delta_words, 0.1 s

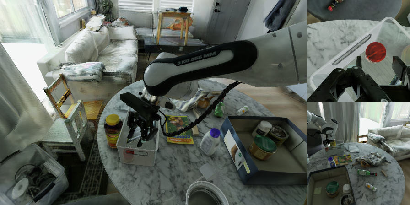R -48 484 361, -34 86 -39, -72 3 70, 54. Camera 595, 3 63 78, 100 -5 0

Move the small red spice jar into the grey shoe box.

R left 10 down 33 near 2 tipaway 2 tipleft 1 open 1
